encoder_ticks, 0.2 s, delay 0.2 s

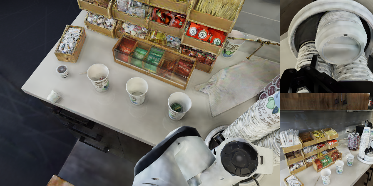R joints -28 -4 -3 -145 2 166 -4, 480 -282 102, 35 -21 -91, 49 87 -1, 87. Camera 196 -82 848, 41 22 -88, 46 -89 0
1735,2007,2017,398,2076,3940,2001,87

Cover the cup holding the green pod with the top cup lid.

1744,2012,2010,403,2078,3938,1998,88
